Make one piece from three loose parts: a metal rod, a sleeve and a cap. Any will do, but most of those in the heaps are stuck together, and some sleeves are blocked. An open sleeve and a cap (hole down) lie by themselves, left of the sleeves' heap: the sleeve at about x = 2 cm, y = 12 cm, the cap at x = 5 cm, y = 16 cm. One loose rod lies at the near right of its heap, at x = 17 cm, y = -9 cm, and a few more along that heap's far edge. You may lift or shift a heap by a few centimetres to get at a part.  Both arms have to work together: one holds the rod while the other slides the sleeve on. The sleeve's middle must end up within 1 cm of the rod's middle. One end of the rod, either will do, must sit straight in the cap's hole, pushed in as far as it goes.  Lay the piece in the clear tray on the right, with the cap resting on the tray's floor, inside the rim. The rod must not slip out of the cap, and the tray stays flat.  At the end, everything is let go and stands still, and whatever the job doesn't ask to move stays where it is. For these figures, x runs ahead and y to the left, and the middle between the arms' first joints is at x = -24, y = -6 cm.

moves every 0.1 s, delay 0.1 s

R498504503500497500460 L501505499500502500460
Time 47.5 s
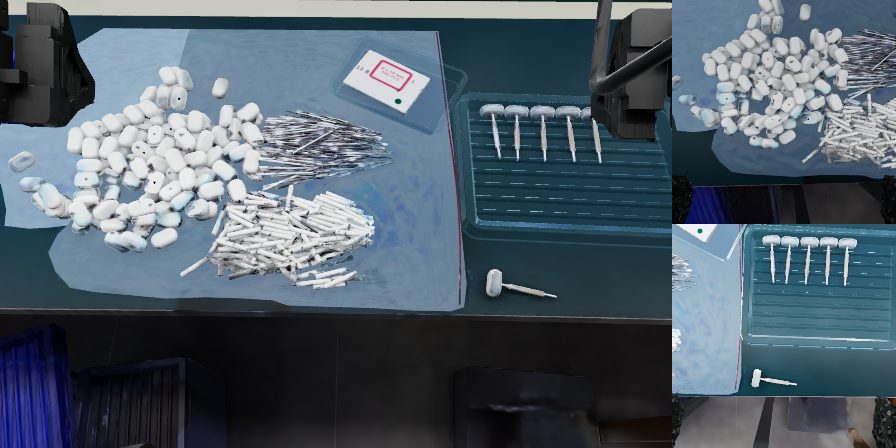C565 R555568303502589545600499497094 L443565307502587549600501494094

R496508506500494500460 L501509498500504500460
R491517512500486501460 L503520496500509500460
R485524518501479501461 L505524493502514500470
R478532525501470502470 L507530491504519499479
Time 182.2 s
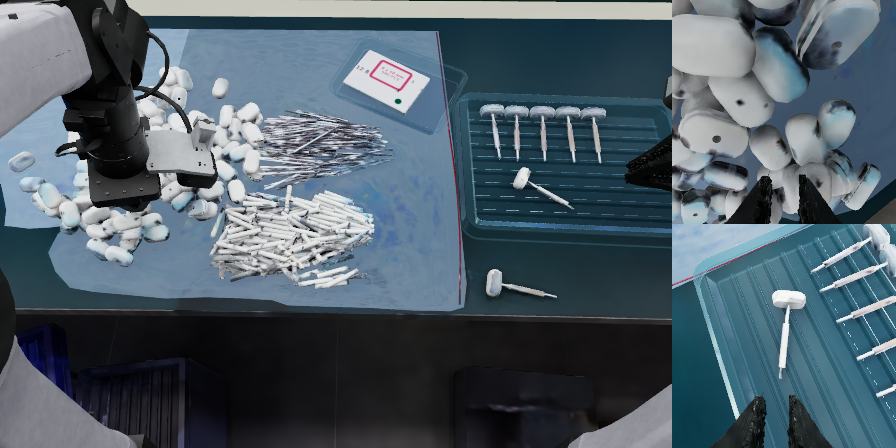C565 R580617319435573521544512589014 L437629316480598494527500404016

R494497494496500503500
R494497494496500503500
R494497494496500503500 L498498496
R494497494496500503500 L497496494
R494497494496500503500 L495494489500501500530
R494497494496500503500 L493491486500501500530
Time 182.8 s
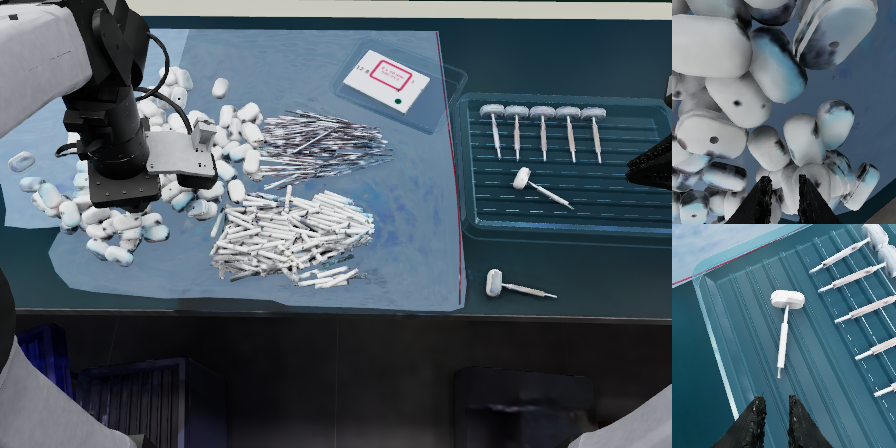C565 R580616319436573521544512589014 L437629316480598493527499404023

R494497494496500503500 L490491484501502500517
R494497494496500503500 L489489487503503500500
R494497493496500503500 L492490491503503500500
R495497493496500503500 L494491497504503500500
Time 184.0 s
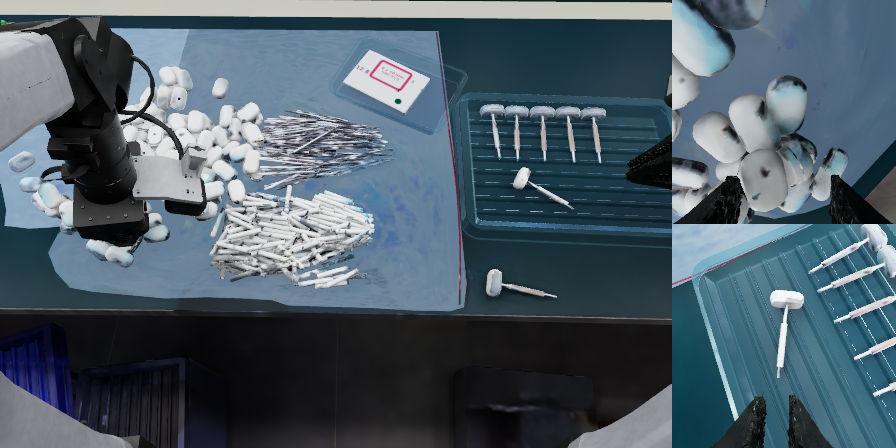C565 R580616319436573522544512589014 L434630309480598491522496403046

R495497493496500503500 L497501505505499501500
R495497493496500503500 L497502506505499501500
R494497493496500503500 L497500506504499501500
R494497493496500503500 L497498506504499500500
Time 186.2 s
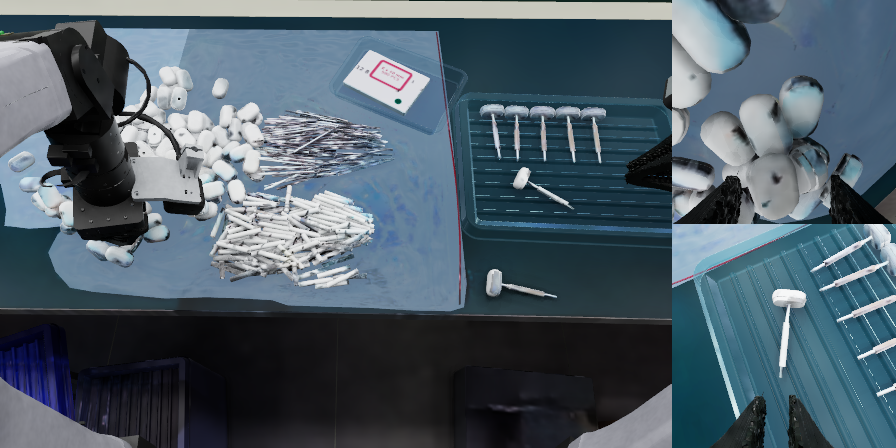C565 R580617318436574521544513589014 L433632310480598495524499403046

R495496495497500503500
R495496495497500503500
R495496495497500503500
R495496495497500503500
R495496495497500503500
R495496495497500503500
R495496495497500503500 L500502500
R495496495497500503500 L500502500500500500478
R495496495497500503500 L500502500500500500479
R495496495497500503500 L500502500500500500488
R495496495497500503500 L501503500500500500493
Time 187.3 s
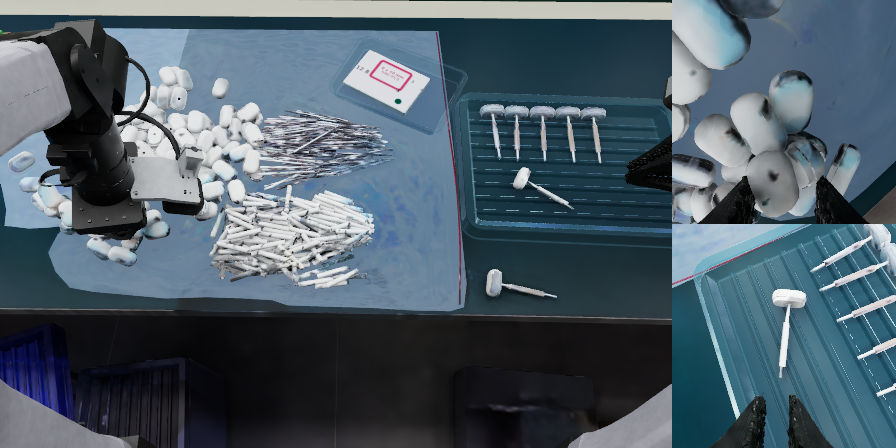C565 R580617318436574521544513589014 L433631310479598495523500403032

R495496495497500503500 L501503501500500500493
R495496495497500503500 L500503500500500500493
R495496495497500503500 L500503500500499500504
R495496494497500503500 L500503500
R495497494497500503500 L500503500
R494497494497500503500 L500503500500500500490
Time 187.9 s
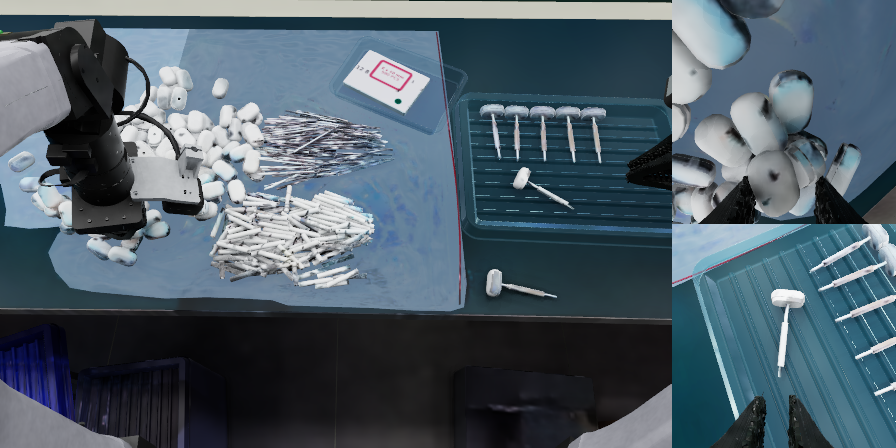C565 R580616319436574521544512589014 L433631310479598495523500403032

R494497494497500503500 L500503499
R494497494497500503500 L501502499500500500504
R495497494497500503500 L500502499
R494497494497500503500 L500502499
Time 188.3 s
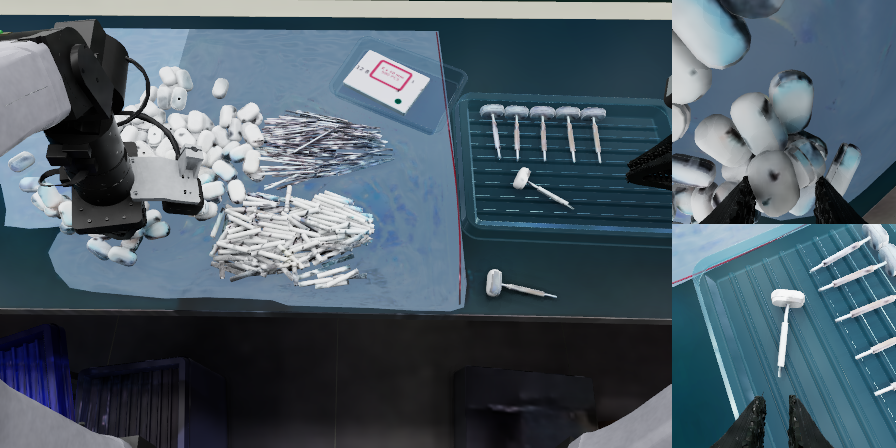C565 R580616319436574521544512589014 L433631310479598495523500403031

R494497494497500503500 L500503498
R494497494497500503500 L500503499
R495497494497500503500 L500503499
R495497494497500503500 L500503499
R494497494497500503500 L500503499
R494497494497500503500 L500503499
R494497494497500503500 L500503499
R495497494497500503500 L500502499
R494498494496500504500 L500502499
R494499494496500504500 L500503499
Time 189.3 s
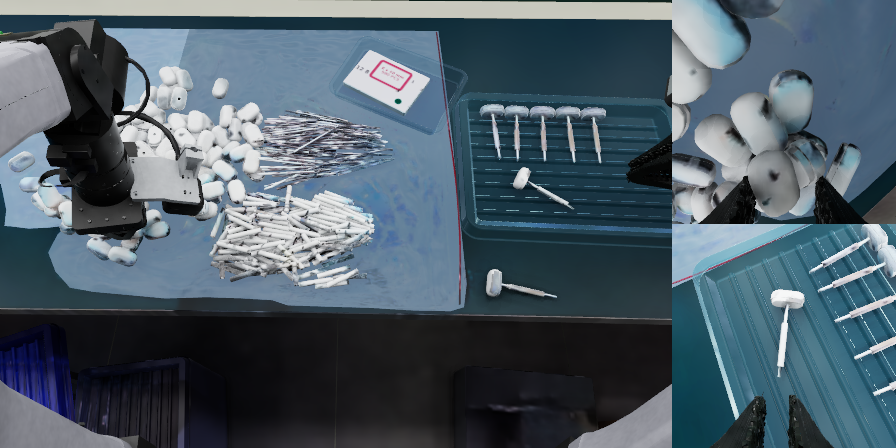C565 R580616319436574522544512589014 L433631310479598495523500403031

R494498494496500504500 L500502499
R495498494496501504500 L501503499
R494498494496501504500 L501503499
R494498494496500504500 L500502499
R494498494496500503500 L500503498
R494498494496500504500 L500503499
R494498494496500504500 L500503499
R495498494496500503500 L501503500
R494498494496500503500 L502503502
R494498494496500504500 L505502504
R495498494496500503500 L506502507
R495498494496500503500 L508502510
R494498494496500503500 L510502513
R495498494496500503500 L511502514
R495498494496500503500 L511502514
R495498494497500503500 L511503513501499497514
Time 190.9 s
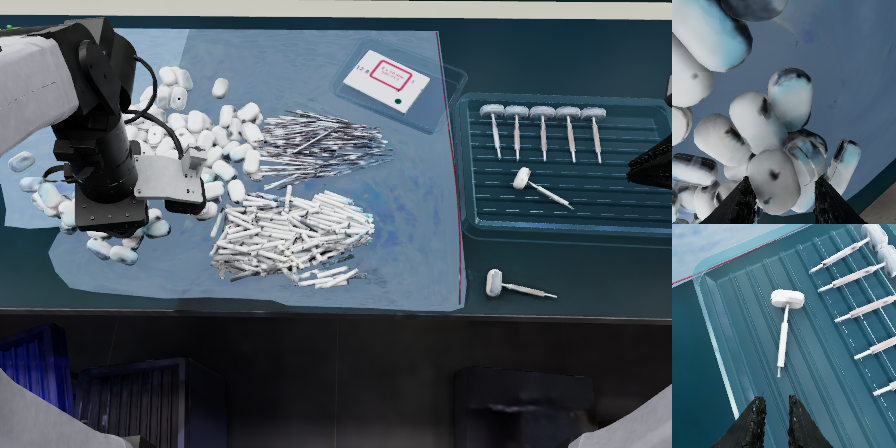C565 R580616319436574522544512589014 L433631311476597493522499403031

R495498494497500503500 L511503512501499497510
R495498494496500503500 L510502511501499497505
R495498494497500503500 L507500508501499497500
R495498494497500503500 L505498506
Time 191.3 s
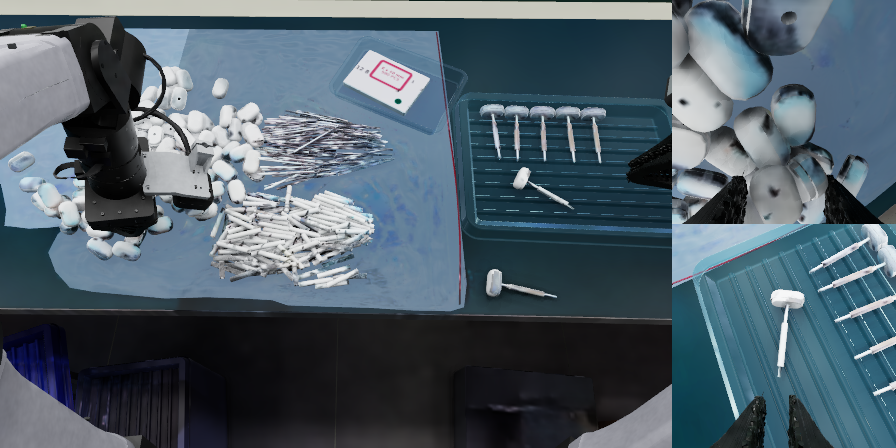C565 R580616319436574522544512589014 L435632313478597495523500403040

R495498494497500503500 L503498504
R494498494496500503500 L502499501
R494498494496500503500 L501500498
R495498494497500503500 L500500496
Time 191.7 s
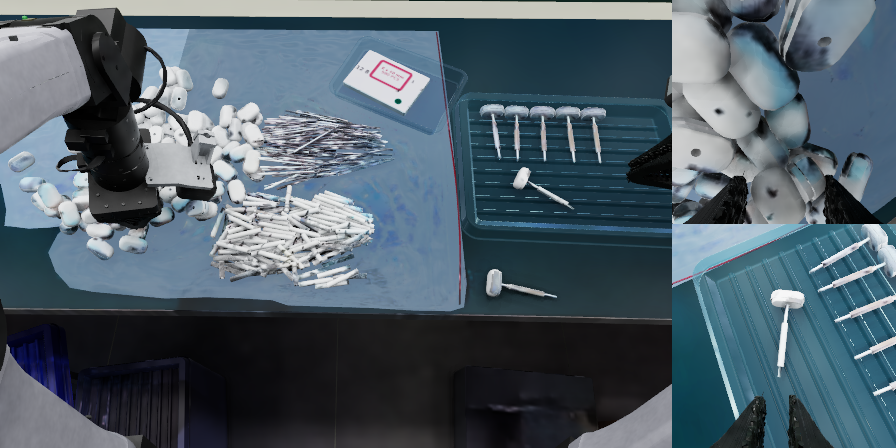C565 R580616319436574522544512589014 L436632315479598497524502403040

R495498494497501503500 L500497496
R495498494497500503500 L500495496
R494498494497500503500 L500485496
R495497495497500503500 L500476496
R495497495497500503500 L500465495
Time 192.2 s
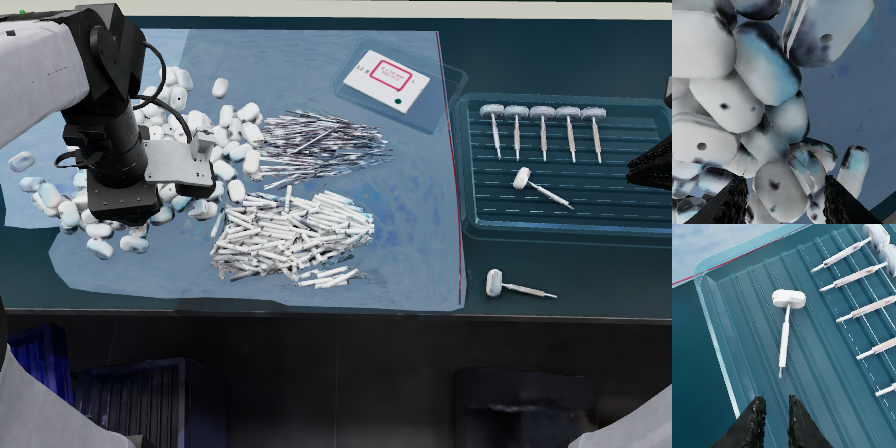C565 R580616318436574521544512589014 L436631315479598496524501403040

R495497495497500503500 L500457493
R495497495497500503500 L500447491
R495497495497500503500 L501438489
R495497495497500503500 L501441487
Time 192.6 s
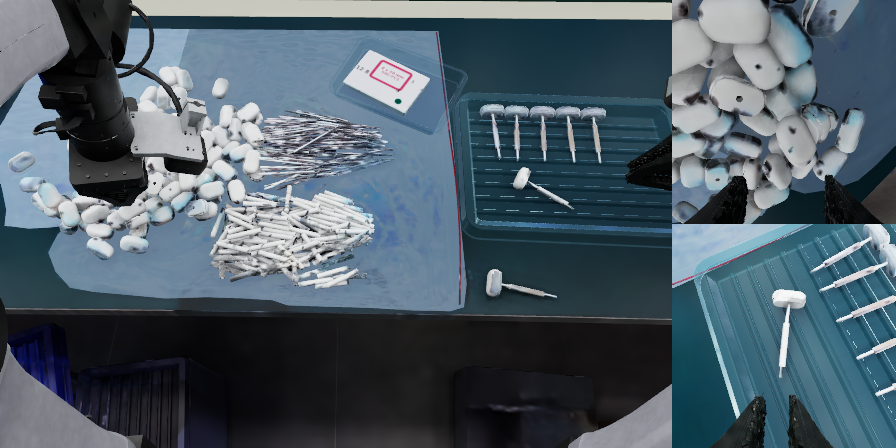C565 R580616318436574521544512589014 L436619318479598496524501403040

R495497495497500503500 L501450484
R495497495497500503500 L501469481497500500500
R495497495497500503500 L501482482497500500500
R495497495497500503500 L501488485
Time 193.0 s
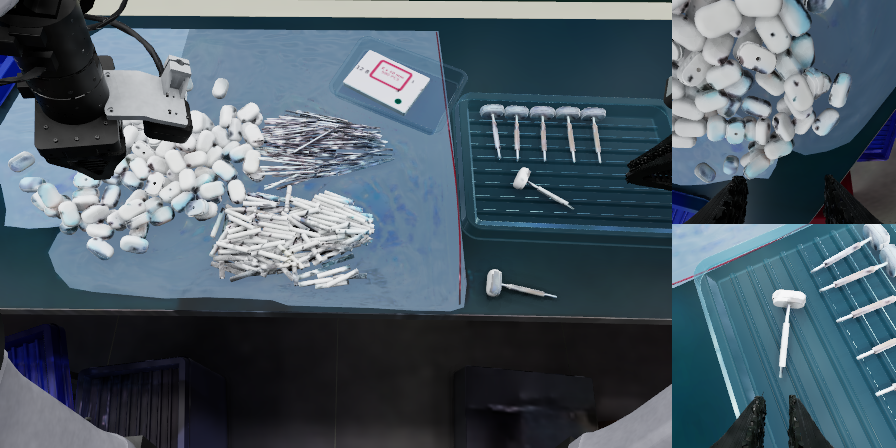C565 R580616318436574521544512589014 L436607318479598496524501403040

R495497495497500503500 L501489489
R495497495497500503500 L501489491
R495497495497500503500 L500489492
R495497495497500503500 L500490494
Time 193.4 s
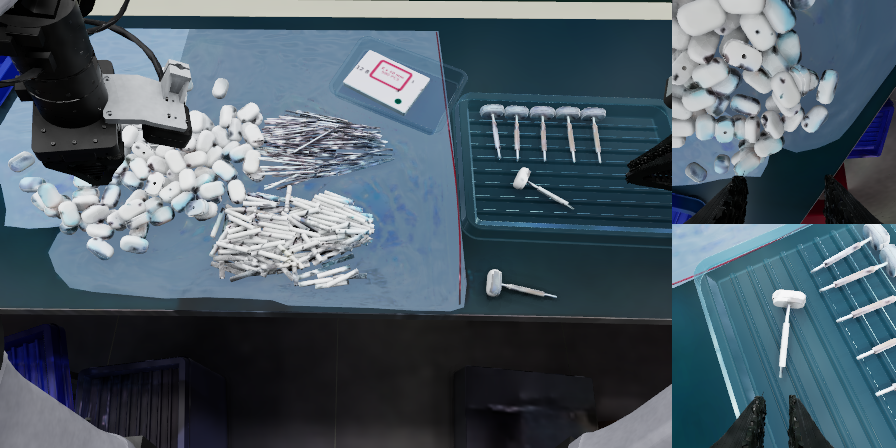C565 R580616318436574521544512589014 L436607316479598494524499403040

R495497495497500503500 L500494495
R495497495497500503500 L500499497
R495497495497500503500
R495497494497500503500 L500502500
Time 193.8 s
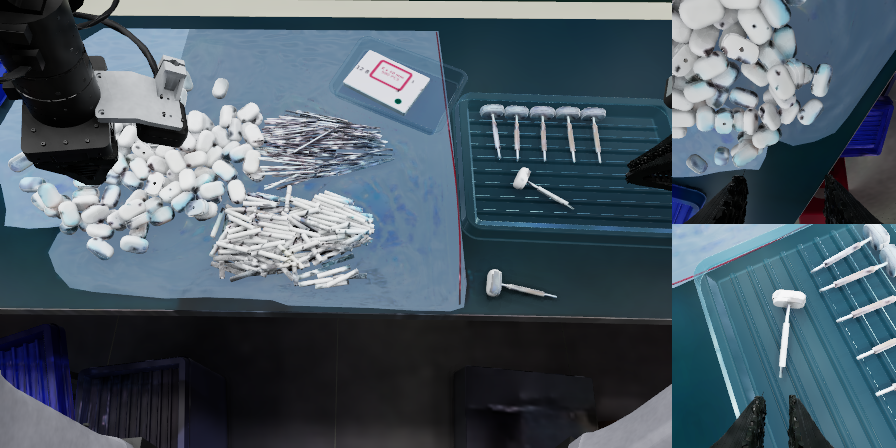C565 R580616318436574521544512589014 L436604315479598496524501403040

R495497495497500503500 L500502500
R495497495497500503500 L499502500
R495497495497500503500 L500502500
R496497495497500503500 L500502500
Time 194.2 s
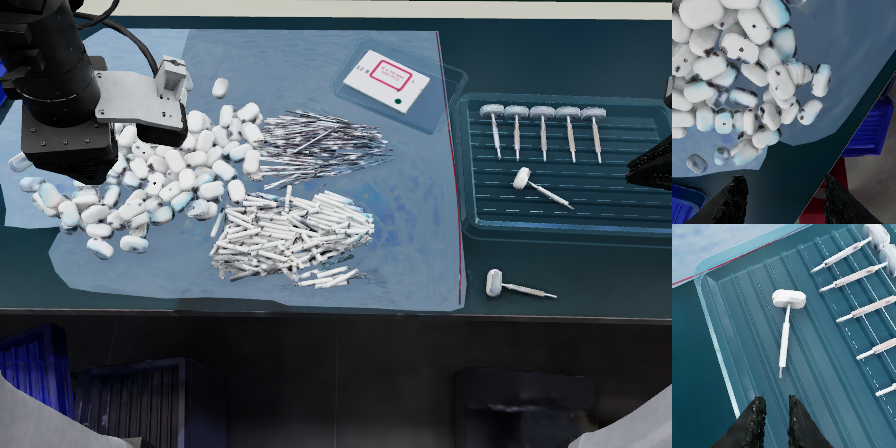C565 R580616318436574521544512589014 L436604315479598496524501403040

R495497495497500503500 L499502500
R495497495497500503500
R495497495497500503500
R495497495497500503500
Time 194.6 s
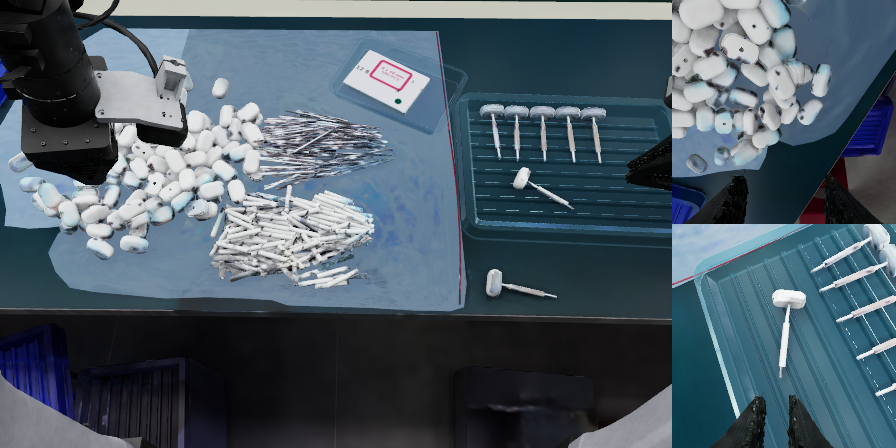C565 R580616318436574521544512589014 L436604315479598496524501403040

R495497495497500503500
R495497495497500503500
R495497495497500503500
R495497494497500503500
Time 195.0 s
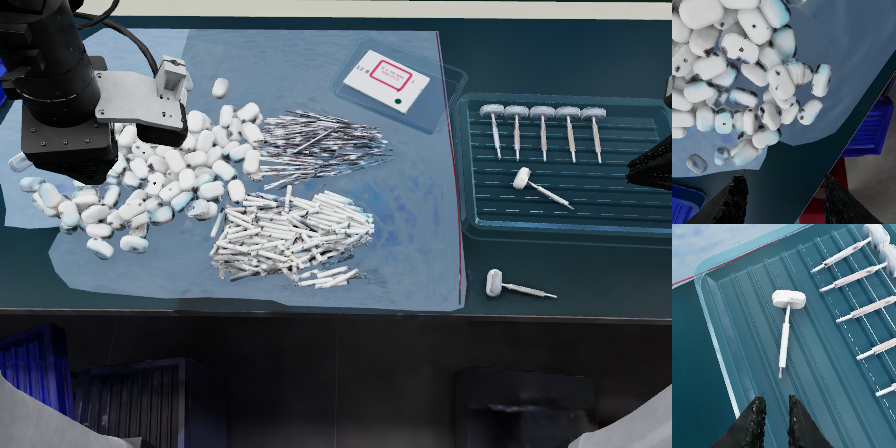C565 R580616318436574521544512589014 L436604315479598496524501403040

R495497494497500503500
R495497494497500503500
R495497494497500503500
R495497494497500503500
R495497494497500503500
R495497494497500503500
R495497494497500503500
R495497494497500503500
R495497494496500503500
R495497494497500503500
R495497494497500503500
R495497494497500503500
done
